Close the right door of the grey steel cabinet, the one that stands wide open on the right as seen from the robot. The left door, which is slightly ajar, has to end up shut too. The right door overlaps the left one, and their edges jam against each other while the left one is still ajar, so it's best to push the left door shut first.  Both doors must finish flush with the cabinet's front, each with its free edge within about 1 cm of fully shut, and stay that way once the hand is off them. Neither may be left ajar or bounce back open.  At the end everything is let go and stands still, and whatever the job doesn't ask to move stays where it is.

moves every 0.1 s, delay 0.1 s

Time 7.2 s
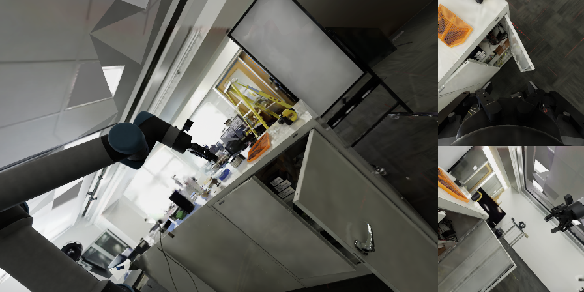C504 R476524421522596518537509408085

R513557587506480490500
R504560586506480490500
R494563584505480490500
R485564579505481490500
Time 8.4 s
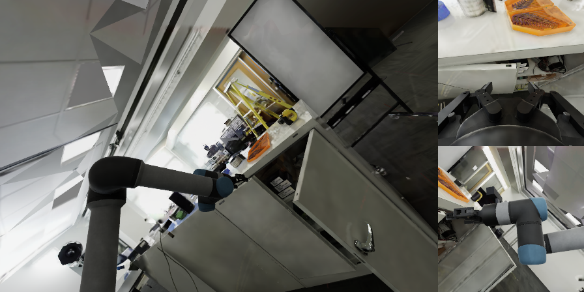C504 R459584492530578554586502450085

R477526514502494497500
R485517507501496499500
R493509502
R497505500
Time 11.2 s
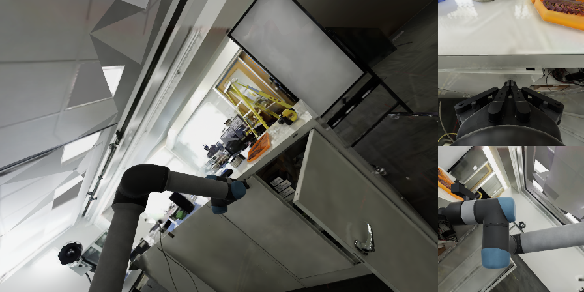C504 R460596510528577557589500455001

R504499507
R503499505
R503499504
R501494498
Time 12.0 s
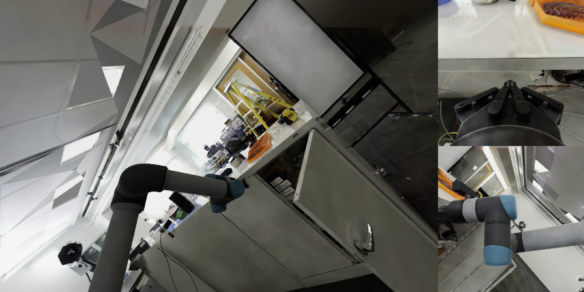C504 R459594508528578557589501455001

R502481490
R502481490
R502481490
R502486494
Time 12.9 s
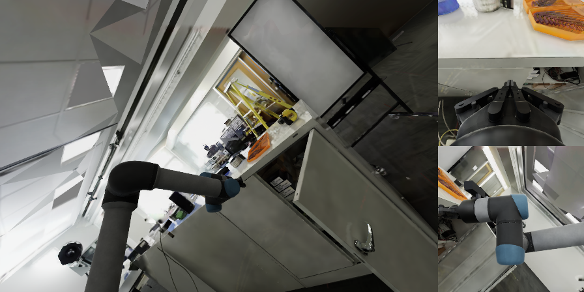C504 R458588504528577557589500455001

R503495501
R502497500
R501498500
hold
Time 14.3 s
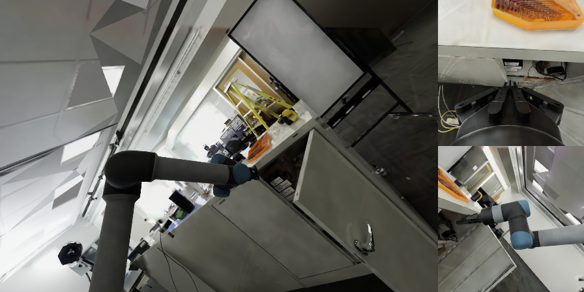C504 R489590479515587547593503464001

R574494409496491512499
R567488404500492513499
R559483402503493513499
R551479403507495512499
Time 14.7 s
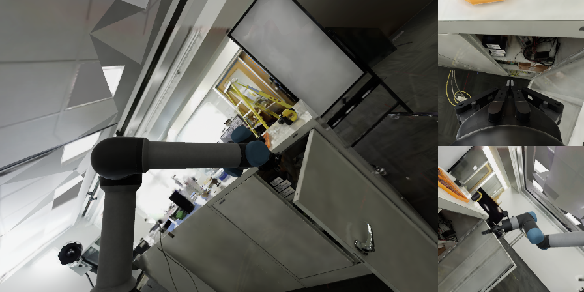C504 R513587445496589546595518473001

R543476407509496510499
R536475414511497508499
R528474425511499506499
R521477438510500504499
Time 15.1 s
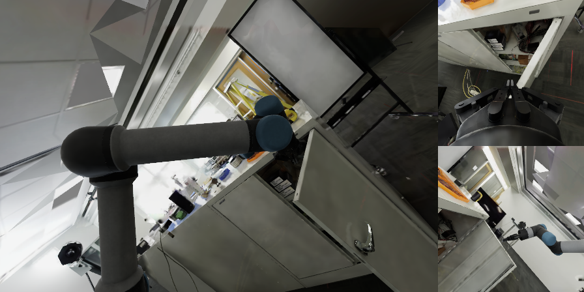C504 R526578412484581556593532480001

R515482453508500503499
R509488471505500502499
R505494488
R501498498
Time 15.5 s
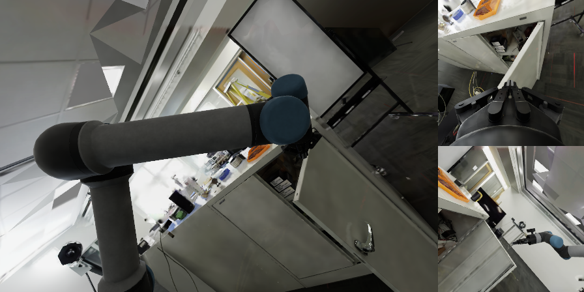C504 R530573399482576562592536482001

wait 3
R500505500
R499509500
R499514501
R498517501
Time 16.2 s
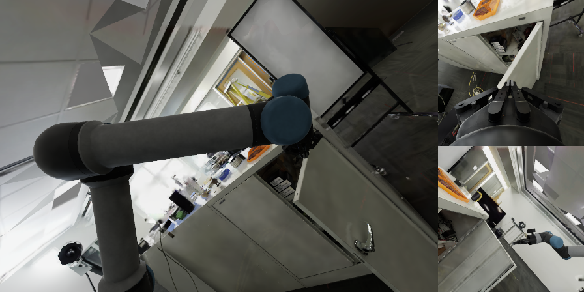C504 R530575399483576562592535482001

R498520501
R497521502
R496522502
R496522502
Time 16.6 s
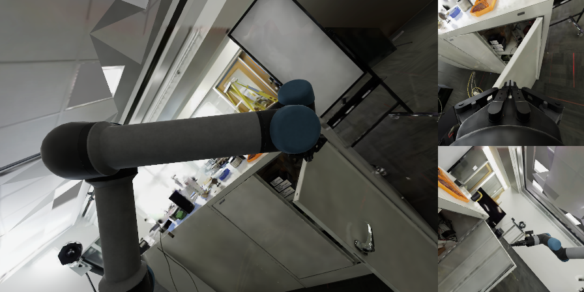C504 R530580400483576562592535482001

R496522502
R496522503
R496517503
R493516505
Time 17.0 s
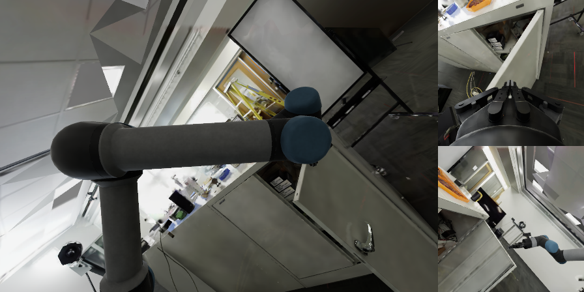C504 R530586400483576562592535482001

R491515507
R489518509
R489518509
R488519509
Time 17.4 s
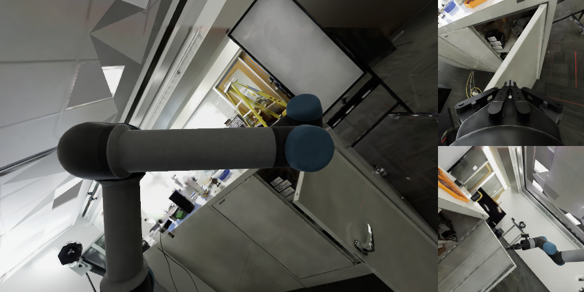C504 R528590402483576562592535482001

R488518510
R488518510
R490516508
R489512509500500500499
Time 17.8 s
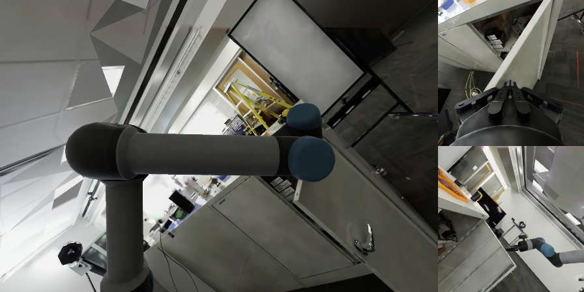C504 R525594405483576562592535482001

R487507511500501499499
R485505514
R485503514501502499499
R486503514
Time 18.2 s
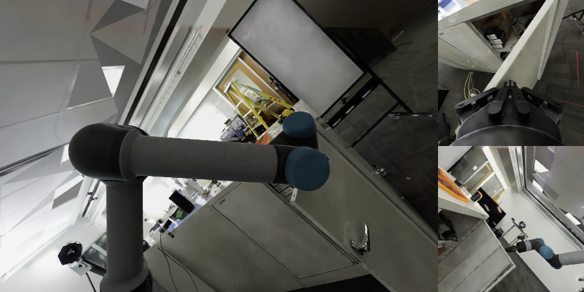C504 R522596409485577563592533481001

R485502514501501498499
R486501514500501498499
R486500514
R490500510500501499499
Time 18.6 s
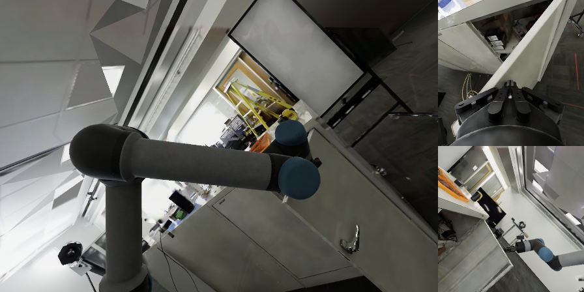C504 R518596413489577563593531479001

R491501511500501499499
R491501512500501498499
R489500516500501498499
R488500515501501498499
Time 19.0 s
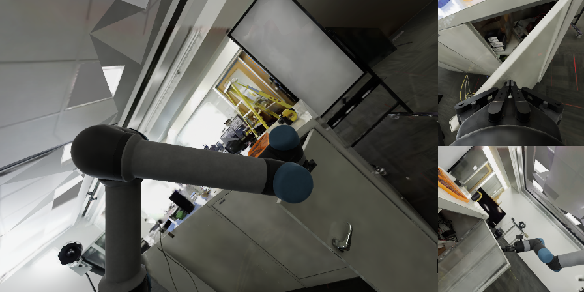C504 R515596417491577564593529478001

R488500515
R488501515500501498499
R489501515500502498499
R489501515
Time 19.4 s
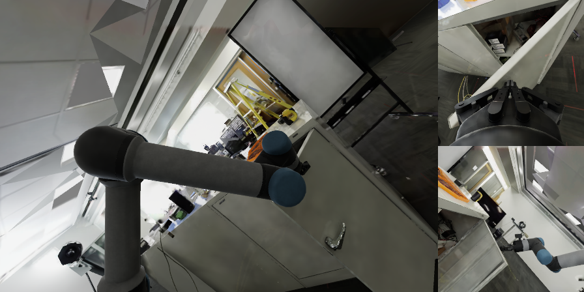C504 R512596422495577564593527476001

R491500511
R491501512500500499499
R492502513500501498499
R491502517
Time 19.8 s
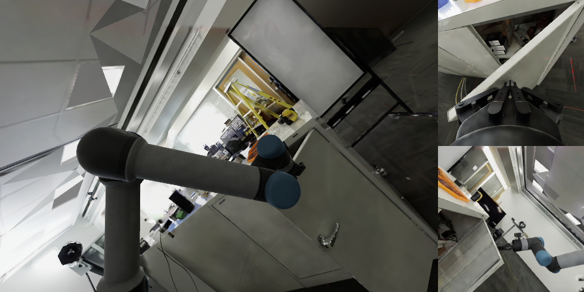C504 R510595426497576565594525475001

R490503516500502499499
R489504516
R490504516499502499499
R490505516499501499499
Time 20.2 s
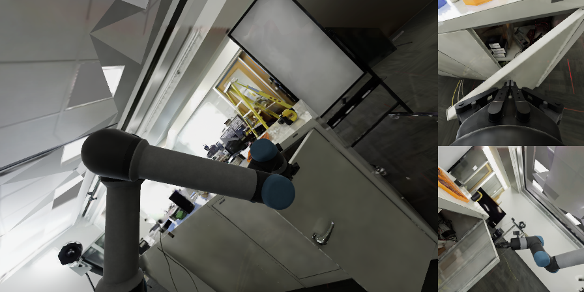C504 R508595432500576565593523473001

R490505516500501498499
R492505511
R492505512500501499499
R493505513
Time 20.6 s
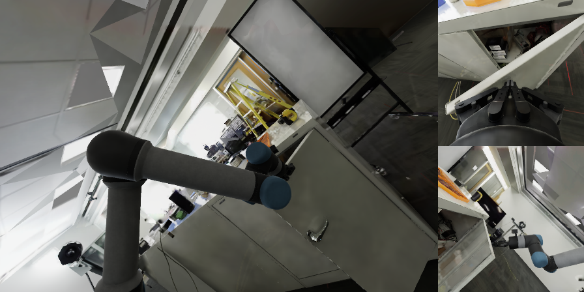C504 R506595436503576565594521472001

R492505517499502499499
R493505516
R493505517499502499499
R493505517500501499499
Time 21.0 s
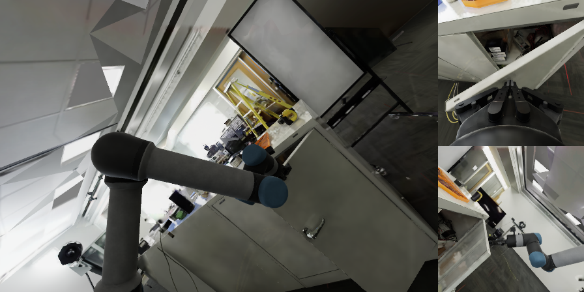C504 R504595442506576564593519469001

R494505517500502498499
R494505517
R495504512
R496504513499501499499
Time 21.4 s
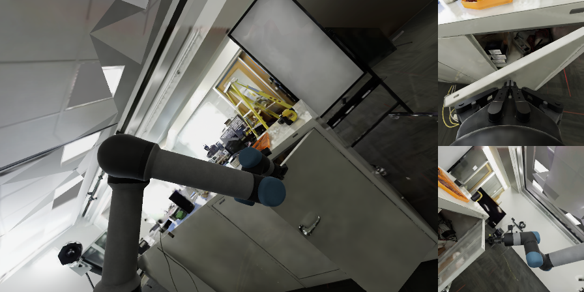C504 R503595448509576564593517468001

R497504514
R497504518499502498499
R497504517
R497504517499502498499
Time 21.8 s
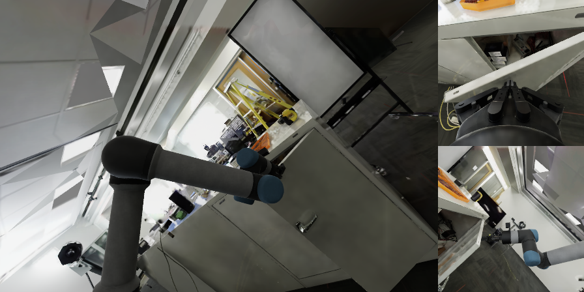C504 R503595453512576563593514466001

R497504518
R497504518499501498499
R497505518500501498499
R497505512
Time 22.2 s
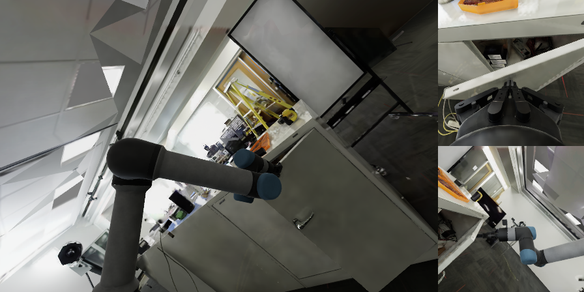C504 R503595459515576563593512464001

R498505512
R499504513499501499499
R499504518
R499504517499502499499
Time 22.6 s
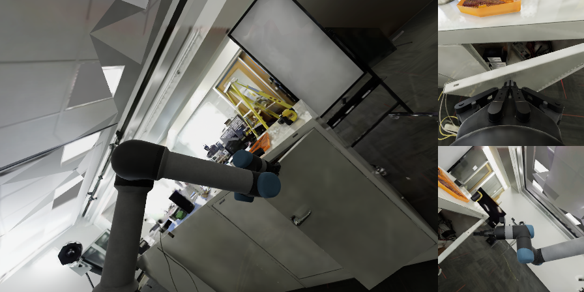C504 R503595464517576562592510463001

R500505517499502499499
R500505517
R500505518499501498499
R499504518499501498499
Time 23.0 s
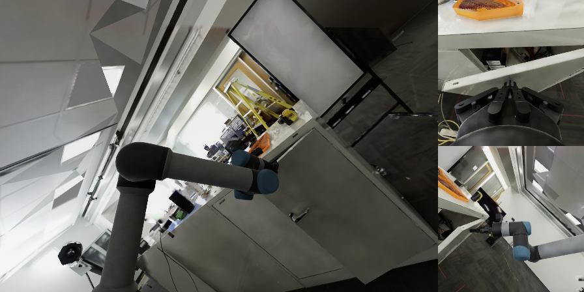C504 R504595470520576561592508461001

R498505513
R500505512499501499499
R501505513
R502505517499502499499
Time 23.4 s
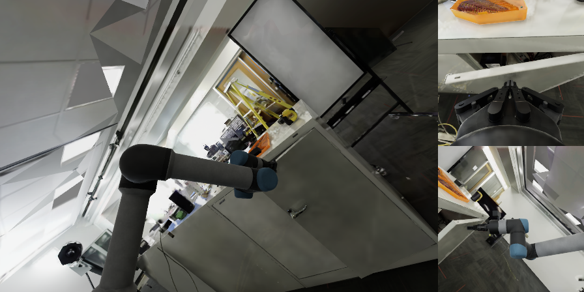C504 R505595474523576561591505459001

R502505517
R502505517499502499499
R502505516499501499499
R501505516499502498499
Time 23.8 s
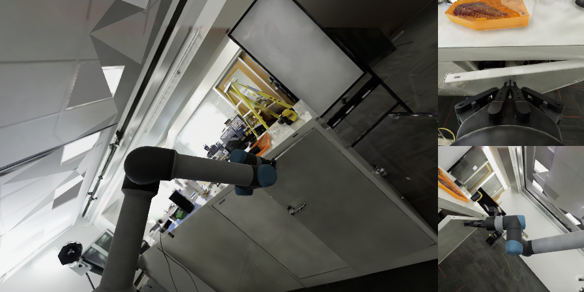C504 R506595480525576560590503457001

R502506516
R501506512
R501506510499501500499
R500505509
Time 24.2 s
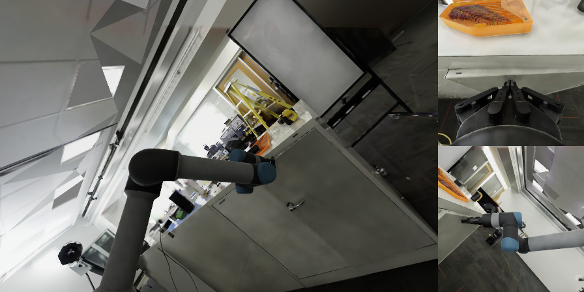C504 R508595484528576559590502456001

R500505510498501499499
R500505508
R497502501499500500540
R494497495500500501540
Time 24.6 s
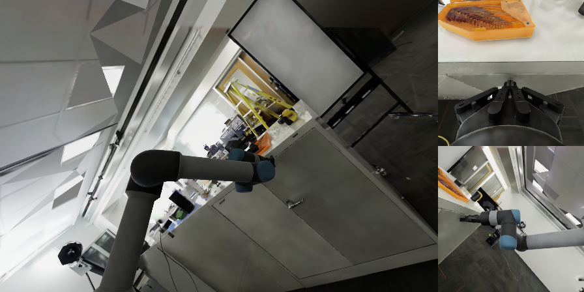C504 R509594487529576558589500455003

R491493491500500500540
R492491490500500500540
R493490490499500500540
R493490490499500500540
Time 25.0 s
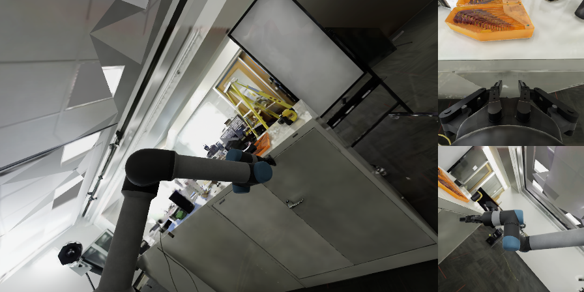C504 R506591484529576558589500455052

R496493494500500500533
R498498497500500500521
R500500499500500500509
hold
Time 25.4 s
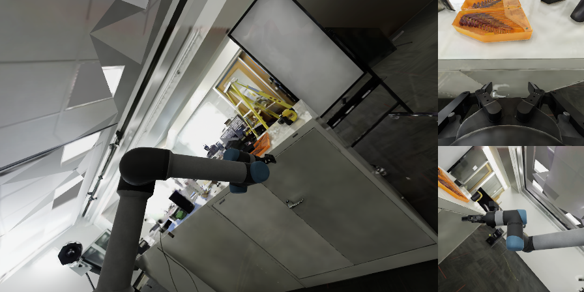C504 R505589482529577557589500455085

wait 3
R496495495
R485480483
R472464468
R461454457
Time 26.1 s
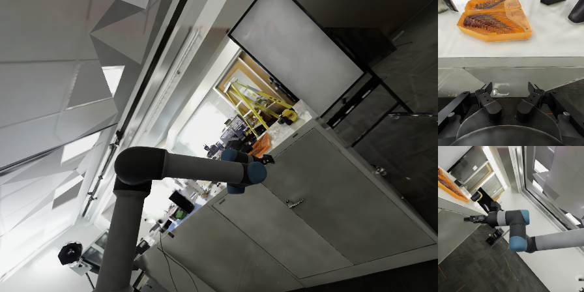C504 R500584477529577557589500455085

R460457457
R470470468
R486486485
R497497496
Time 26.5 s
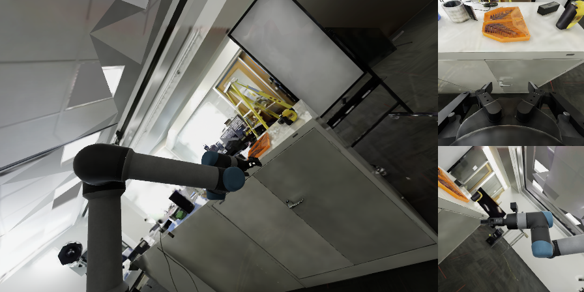C504 R488572465529577557589500455085

hold
hold
hold
hold
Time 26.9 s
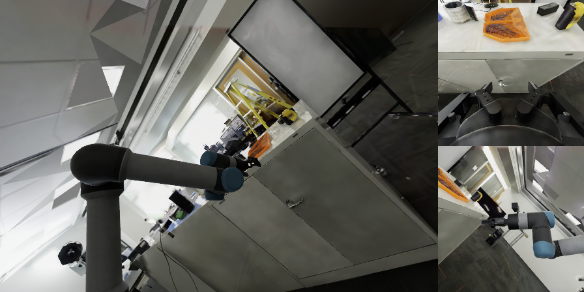C504 R488572465529577557589500455085

hold
hold
hold
hold
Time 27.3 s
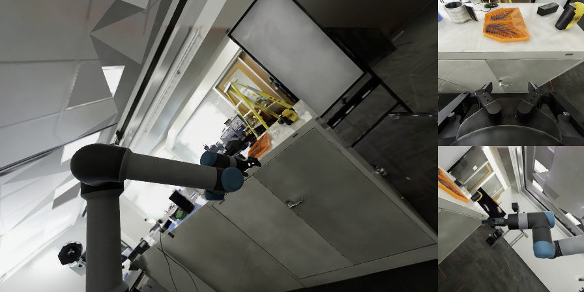C504 R488571465529576557589500455085

hold
hold
hold
hold
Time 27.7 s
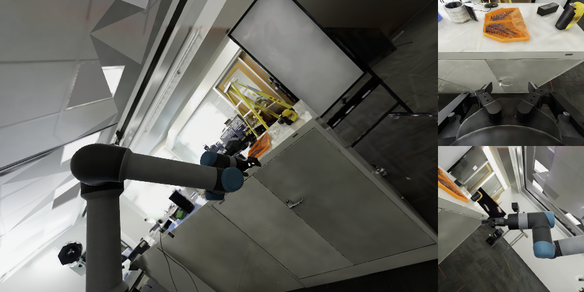C504 R488571465529576557589500455085

done
